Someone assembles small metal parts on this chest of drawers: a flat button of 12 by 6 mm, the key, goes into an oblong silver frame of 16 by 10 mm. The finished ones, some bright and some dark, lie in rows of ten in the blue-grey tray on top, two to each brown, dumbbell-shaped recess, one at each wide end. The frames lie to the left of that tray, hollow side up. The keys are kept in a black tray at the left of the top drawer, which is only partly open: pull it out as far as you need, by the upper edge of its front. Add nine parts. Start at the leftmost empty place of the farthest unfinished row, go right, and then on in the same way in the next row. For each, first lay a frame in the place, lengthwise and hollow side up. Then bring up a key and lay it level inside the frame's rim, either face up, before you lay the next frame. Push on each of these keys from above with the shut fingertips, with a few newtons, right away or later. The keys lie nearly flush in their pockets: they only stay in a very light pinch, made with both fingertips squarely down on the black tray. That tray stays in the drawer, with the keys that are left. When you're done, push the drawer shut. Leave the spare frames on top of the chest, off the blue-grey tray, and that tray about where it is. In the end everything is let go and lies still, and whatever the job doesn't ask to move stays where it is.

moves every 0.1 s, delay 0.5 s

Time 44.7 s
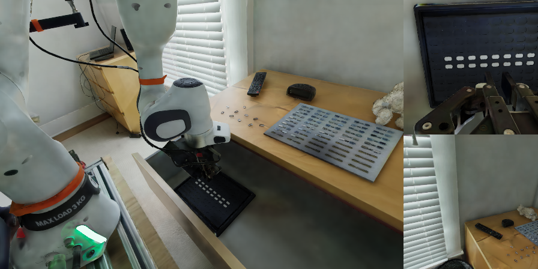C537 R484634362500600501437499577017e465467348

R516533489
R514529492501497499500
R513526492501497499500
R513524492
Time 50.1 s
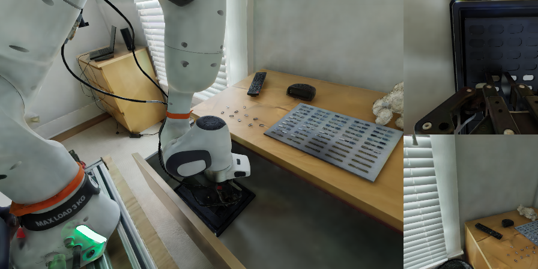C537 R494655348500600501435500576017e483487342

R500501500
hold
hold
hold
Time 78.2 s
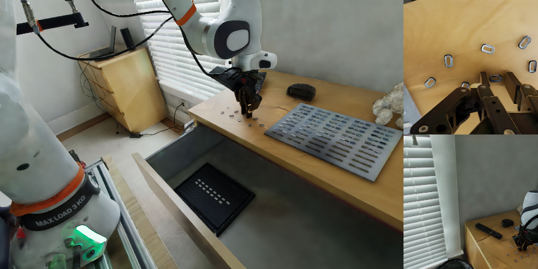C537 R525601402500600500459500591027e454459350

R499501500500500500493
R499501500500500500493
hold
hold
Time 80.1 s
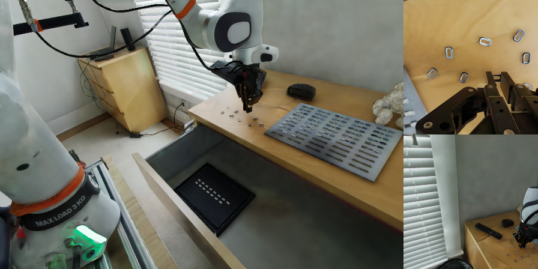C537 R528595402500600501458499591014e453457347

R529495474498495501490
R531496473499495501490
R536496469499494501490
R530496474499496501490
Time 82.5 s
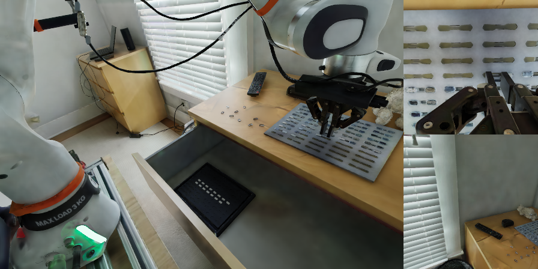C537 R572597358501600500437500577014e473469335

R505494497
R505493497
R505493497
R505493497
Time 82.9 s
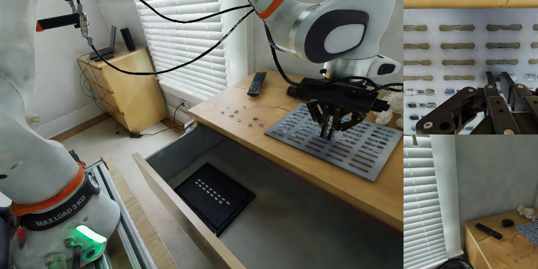C537 R572599358500600500435500576014e474470335

R504493498
R502495498
R500497499
R498498500
R498499500
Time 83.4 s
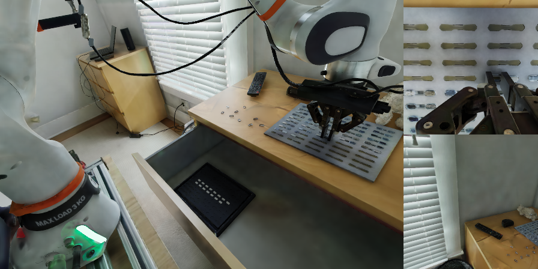C537 R573599358500600500435500576014e475470335

hold
hold
hold
hold
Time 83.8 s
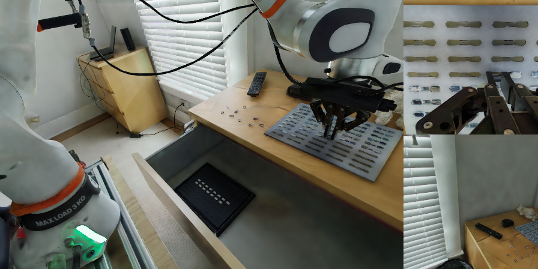C537 R574598357500600500435500576014e475470335

R499501499
R499502499
R499504499
R499506499
R499506499
R500505499
R500505499
R500504500
R500504500
R501503500
hold
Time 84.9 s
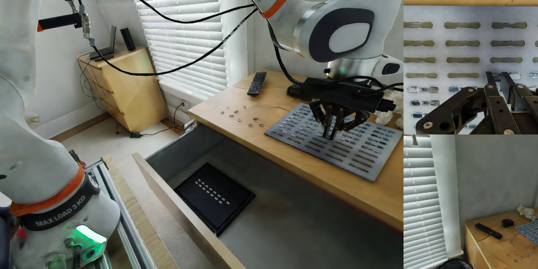C537 R573599357499600500435499576014e475471335

hold
R502500500
R502499500
R502500500
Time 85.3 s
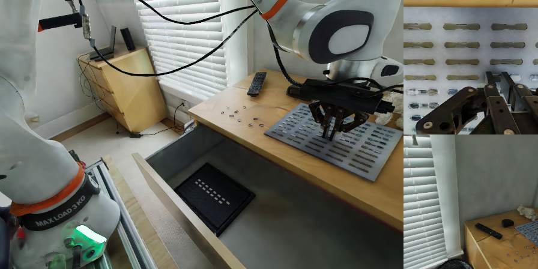C537 R573600357499600500435499576014e475471335

hold
hold
hold
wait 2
R500500500500500500514
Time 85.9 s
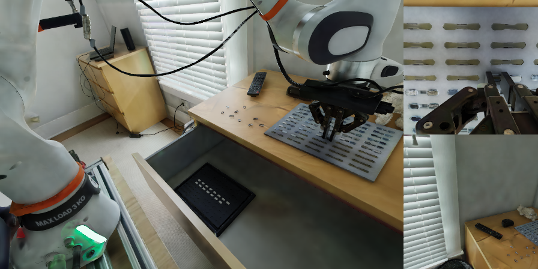C537 R573600357499600500435499576014e475471335

R500500500500500500509
R500499500500500500509
hold
R500493500
R500487500
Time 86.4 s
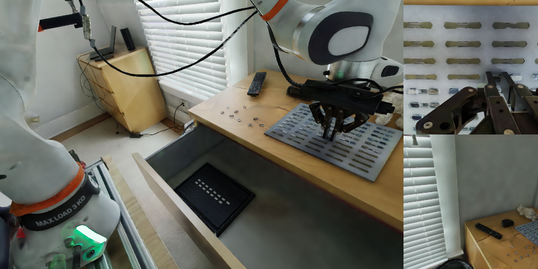C537 R573600357500600500435500576014e476471335

R499475500
R499464500
R498461499
R494463498
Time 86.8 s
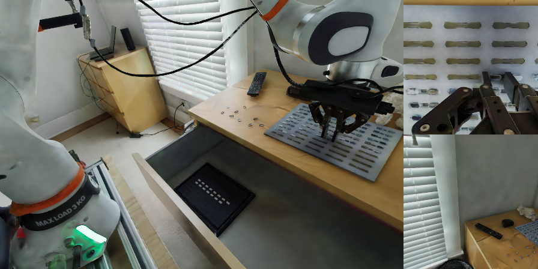C537 R573600357500600500435499576023e475471335

R492473497
R491483497499501503500
R491491497499501503500
R490495497498501503500
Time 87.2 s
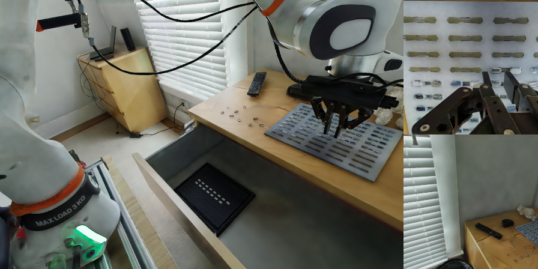C537 R575594358502600501435501576023e474469334

R490495497498501503500
R490495497499501503500
R492495498
R495495498
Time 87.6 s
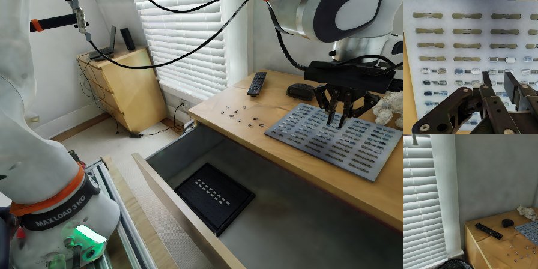C537 R576589358502600501435501576023e472467334

R496496499
R497498499
hold
hold
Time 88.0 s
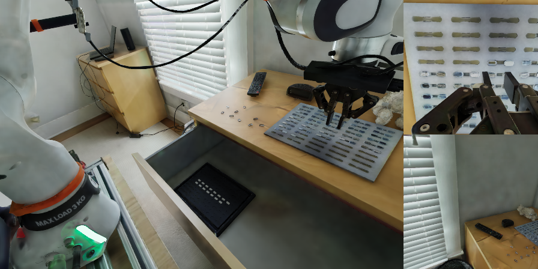C537 R574589358500600500434500576023e472466333

hold
hold
hold
R502500501
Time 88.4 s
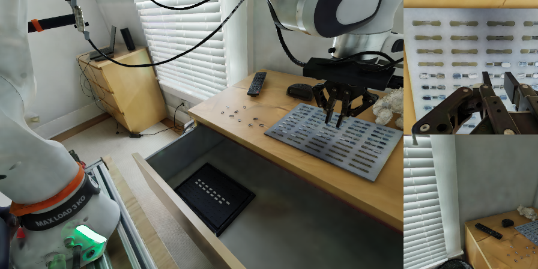C537 R573587357500600500435499576023e471465333

R502500501
R502500500
R502500500
R502500500
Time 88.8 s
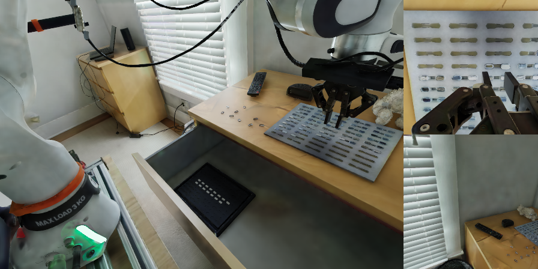C537 R573587357499600500435499576023e471465333

R502500501
R502500501
R502500501
R502500501
R502500501
R496500501500500500494
R489500500500500500494
R475501498
R461501497
R450500495
R444498494
R442497492
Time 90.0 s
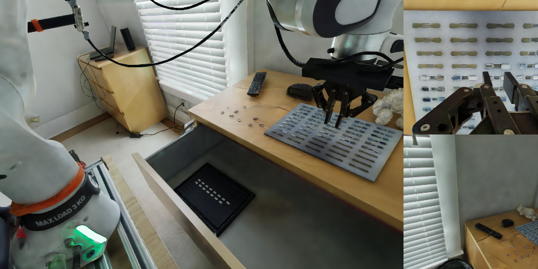C537 R573587357499600500435500576017e470464333

R441496491
R441497491
R442497491
R456497492
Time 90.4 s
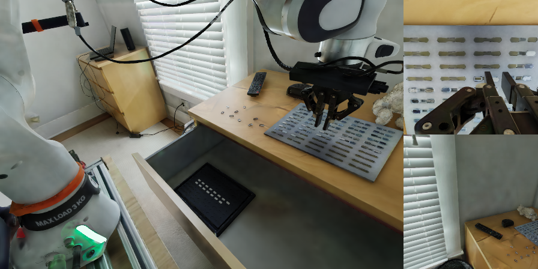C537 R565589357499600500435499576017e467461333

R456496493
R455496493500499497500
R450497493
R459497494
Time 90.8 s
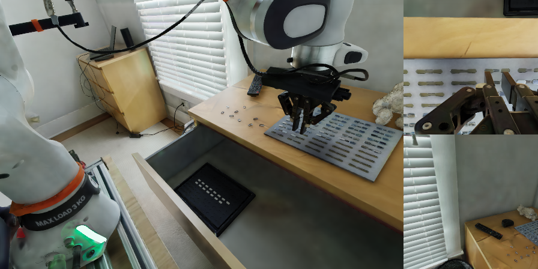C537 R547589356498600500435499576017e457453331

R458496494
R457496494
R452497493
R461497495
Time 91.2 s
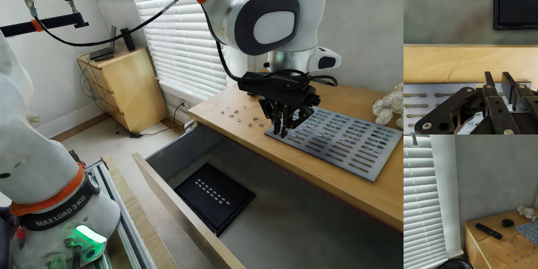C537 R537589355499600500435499576017e451449328

R460499496
R459502496
R454506496
R464505497
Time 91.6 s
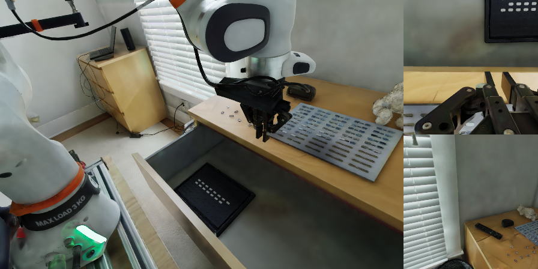C537 R523589353499600500435499576017e443445325

R466511498
R468518499
R466526499
R474521500
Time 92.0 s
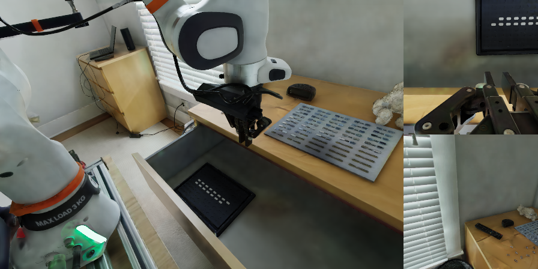C537 R512591352499600500435499576017e437443323

R480528501
R486536503
R488545503
R491539503
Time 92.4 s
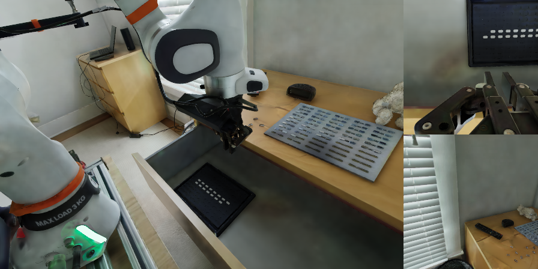C537 R501596351500600500435500576017e435442322

R493543504
R496546505
R498551506
R500542505
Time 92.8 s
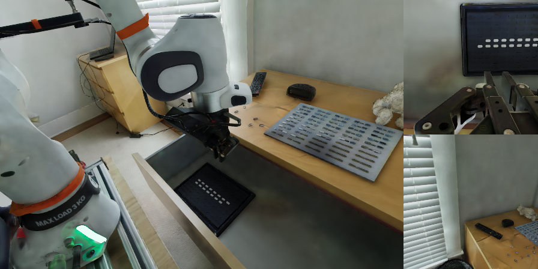C537 R496602351501600501435500576017e437443325

R502546504
R503549505
R503553505
R503545505
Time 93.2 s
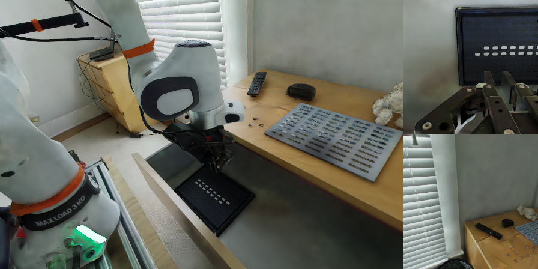C537 R492614351501600500434501575017e449449332

R503548505
R504550506
R504551506
R504544506
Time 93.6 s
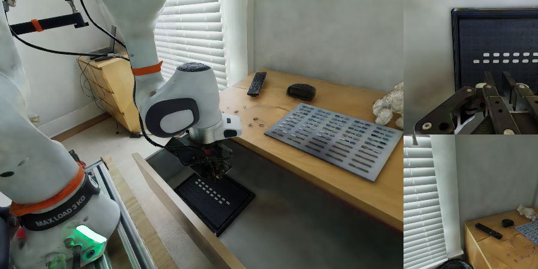C537 R491625351501600500434501575017e459457338

R504541505
R504535505
R504531505
R504528505
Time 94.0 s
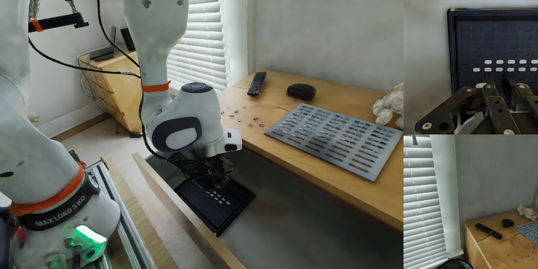C537 R490636351501600499434501575017e469468343

R503524505
R503520505
R502518506
R502517506
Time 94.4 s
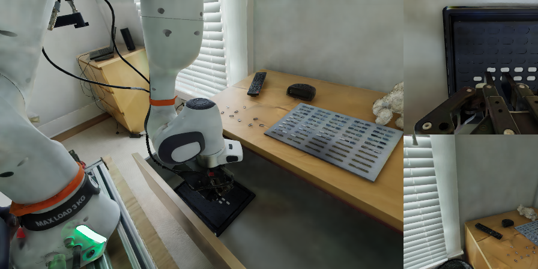C537 R490645351501600499434501575017e475477346

R502517505
R502517505
R502515505
R501512505
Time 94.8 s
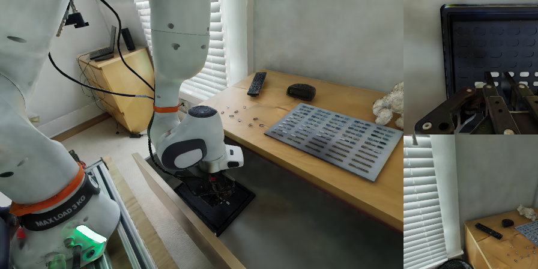C537 R491650351501600499434501575017e477482348

R501510505
R501508504
R501507504
R501507504
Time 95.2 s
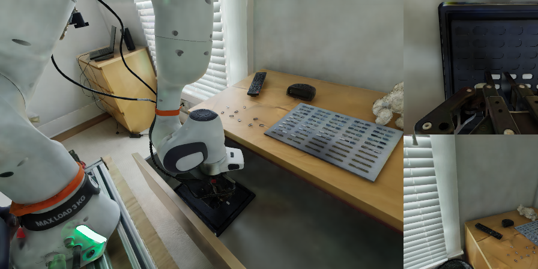C537 R491652351501600499434501575017e478484348

R501506503
R501505502
R501503501
hold
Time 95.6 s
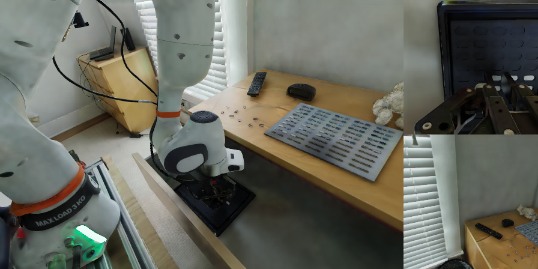C537 R491653351501600499434501575017e479486348

hold
hold
hold
hold
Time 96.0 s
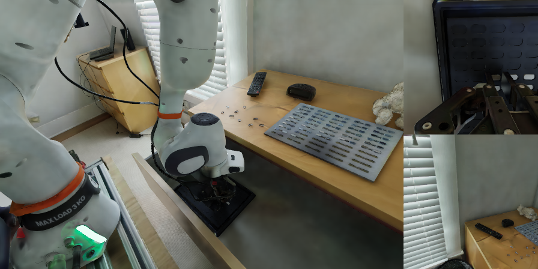C537 R491655352501600500435500576017e480487348

hold
hold
hold
hold
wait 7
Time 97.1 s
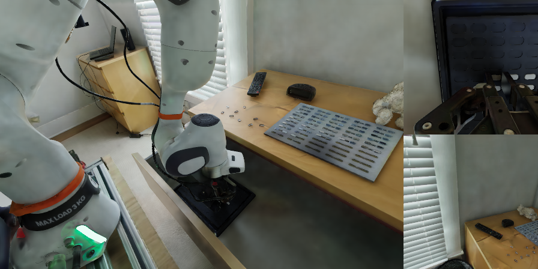C537 R491655352501600500435500576017e481487348

hold
R500500501
R500502501
R499504501
R499506501
R499506500
R500506500
R500506500
R500506500
R500506500
R500506500
R500506500
R500506500
R501505500
R501504501
R501502501
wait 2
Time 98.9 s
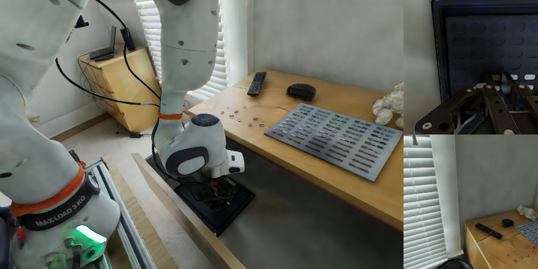C537 R491656352501600500435500576017e481488348

R501501500
R500501500
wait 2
R500501500500500499495
R500501500500500499495
hold
R498501499
R498501499
R498501499
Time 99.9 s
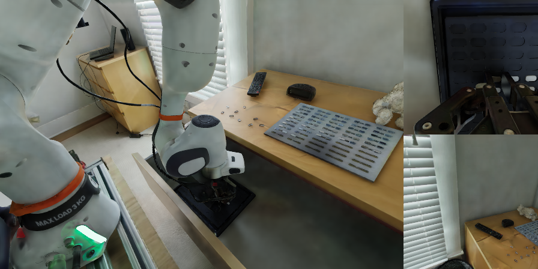C537 R491656353501600500435500576016e481489348

R498501499
R498501499
R498501499
R498501499
R498501499
R498501499
R498499499
R498498499
R498496499
R498494499
R498493499
R498491499
R498489499
R498488498
R499481498
R499474497
R498462497
R496452496
R494451495
R491453493
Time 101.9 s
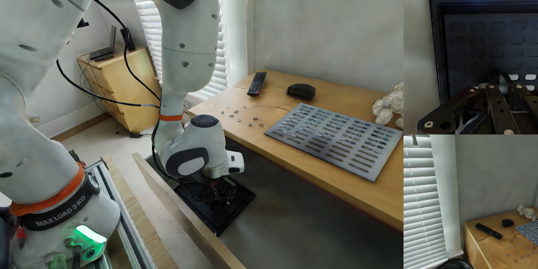C537 R491656353502600501434501575012e480488348

R490464492499500503500
R489473492498500503500
R489481491498500503500
R490486492498500503500
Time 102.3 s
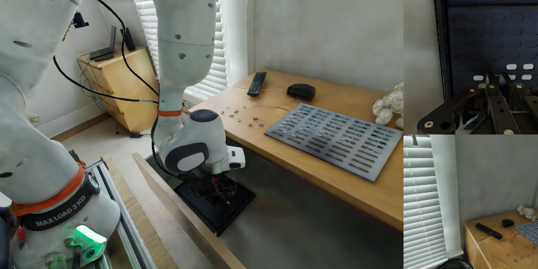C537 R494650354504600502434501575012e478483347

R491488492498501503500
R491488492498501503500
R494488494
R497489497
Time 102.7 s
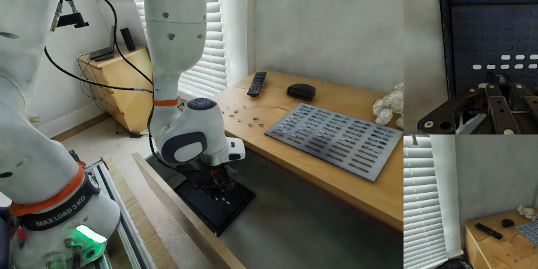C537 R493644354504600502434501575012e475477346

R499493499
R500497500
R500500501
R500503501
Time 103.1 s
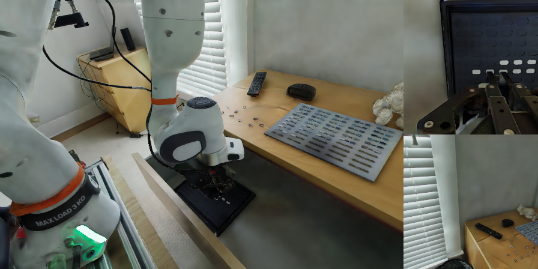C537 R491643353502600500434501575012e474475345

R500503501
R501503501
R501503500
R501503500
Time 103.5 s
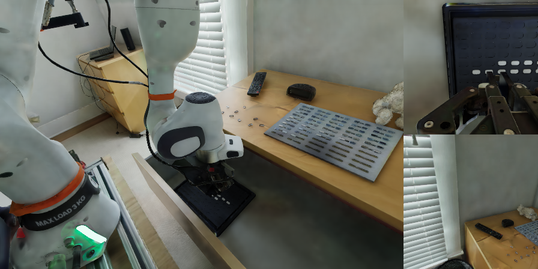C537 R491640352501600500434501575012e472472344

R501503500
R501503501
R501503501
R501503501
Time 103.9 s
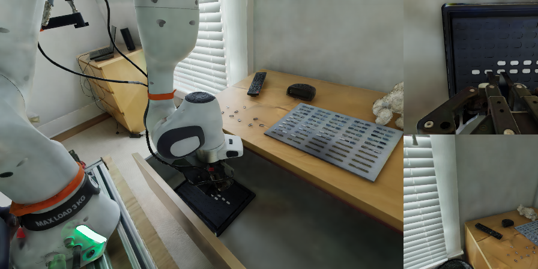C537 R491640352501600500435501576012e472472344

R501503501
R502502501
R502502502
R502501501
R502501501
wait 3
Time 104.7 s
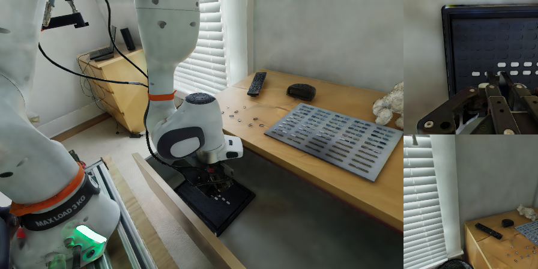C537 R491641352501600500435501576012e472472345

hold
R500493500
R500487500
R500472500
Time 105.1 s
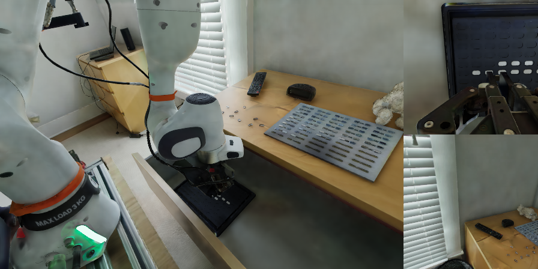C537 R491641352501600500435501576012e472471344

R501457500
R501437497
R500422495
R499410493
R495428493
R493427492
R497428492
R505423492
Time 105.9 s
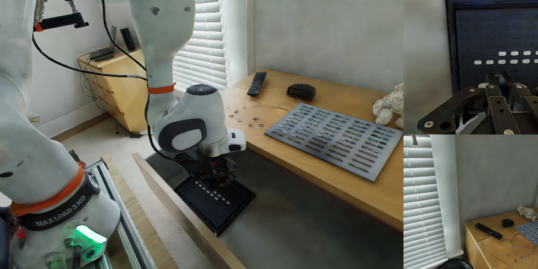C537 R495631353502600500435501576012e465464341

R522426495
R536433497
R544453499
R547472499
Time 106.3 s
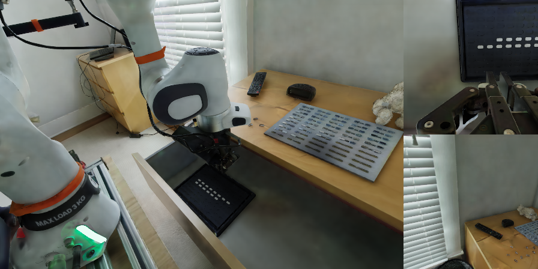C537 R498612353502600500435501576012e448449332

R547488499499498503500
R534497497499498504500
R536503499499498504500
R539505500499498504500
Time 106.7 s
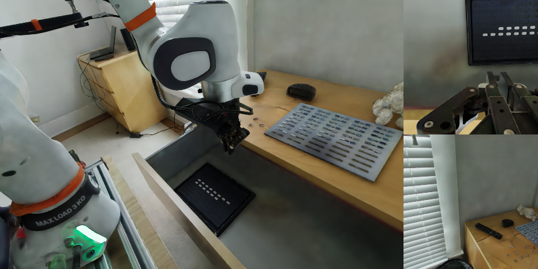C537 R507592353503600501436501577012e436442323

R545505501499498503500
R537504501500498503500
R539504501500498503500
R541503501500498504500
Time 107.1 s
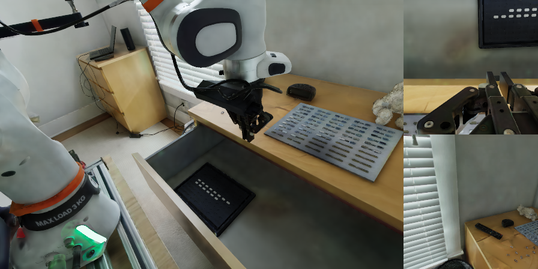C537 R519588354503600501436502577012e438443324

R546502502500498504500
R537502502500498503500
R539503502500498503500
R540504503501498503500
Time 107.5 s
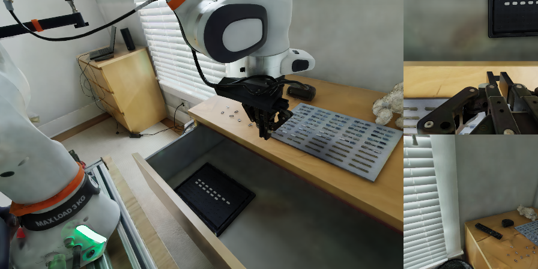C537 R531589354503600500436502577012e446446327

R546503503501498504500
R537503502501498504500
R539503503501498503500
R540504504501498503500
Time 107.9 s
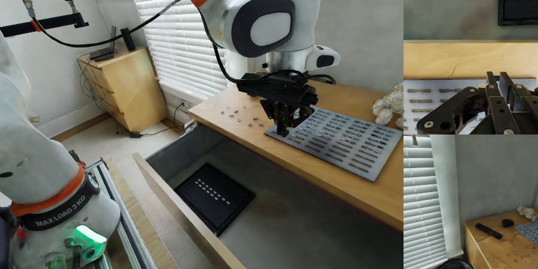C537 R543589355503600499436503577012e453451330

R542503505501498503500
R535503504501498504500
R530508504502498504500
R524511503502498504500
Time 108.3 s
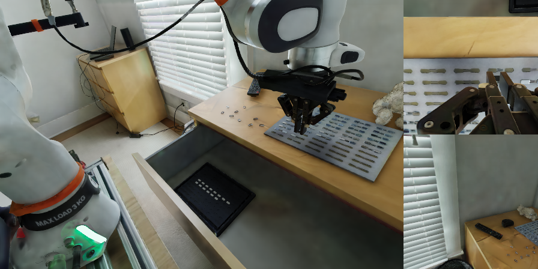C537 R554589356503600499436503577012e460455332

R520513503502498503500
R517512502502498503500
R514510502502498503500
R510506502502498503500
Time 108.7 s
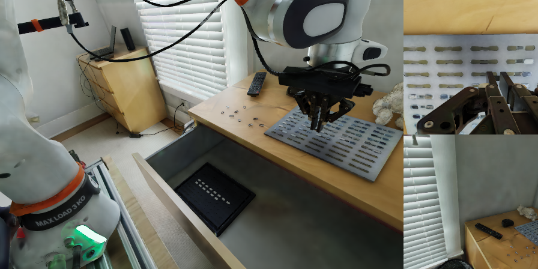C537 R565590356503600498436503577012e466461334

R507505501503498503500
R505505501503498503500
R504506500503498503500
R504508500502498503500
